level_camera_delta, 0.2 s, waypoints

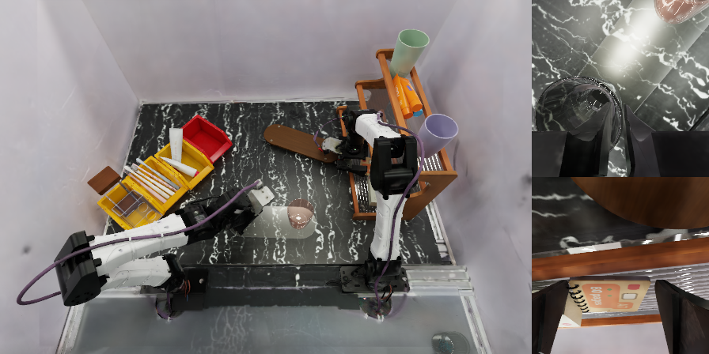R 328 924 591, 10 99 0, 18 -2 98, 89. L -66 833 344, 52 71 48, 59 11 -80, 7. Camera 947, -2 86 50, 100 2 0

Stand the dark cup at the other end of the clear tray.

R501505495499499500501 L500500500500500500493
